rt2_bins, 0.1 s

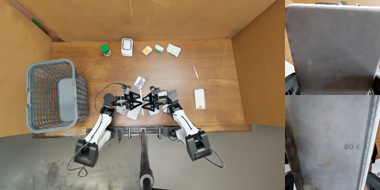R 206 -2 239, -13 99 -3, 61 5 -79, 81. L 225 21 256, 8 -100 -3, -60 -8 79, 81. Camera 141 1 1019, 15 0 -99, 0 -100 0

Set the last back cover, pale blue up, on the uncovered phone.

0 128 128 128 128 128 128 0 128 128 130 128 126 128 49
